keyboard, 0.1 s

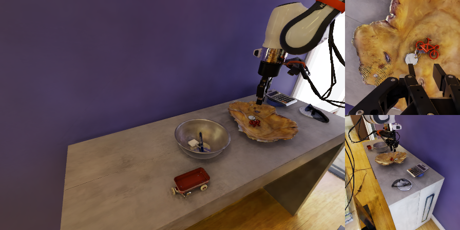R 371 339 643, 1 100 0, -62 0 -78, 32. Camera 458, -1 53 85, 100 2 0

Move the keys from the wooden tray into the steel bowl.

> d1 f9 x1
